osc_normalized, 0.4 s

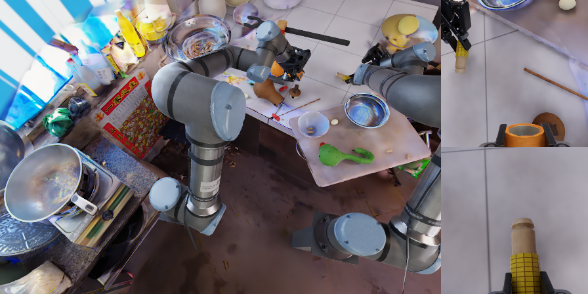R 744 -357 43, 25 51 -82, 90 -43 0, 29. L 629 -105 167, 19 -51 -84, -83 38 -42, 35. Camera -108 3 973, 38 19 -91, 21 -97 -11

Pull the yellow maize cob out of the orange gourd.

[-0.001, 0.002, -0.074, 0.000, 0.000, 0.000, 0.99, 0.000, 0.000, 0.000, 0.000, 0.000, 0.000, 0.99]
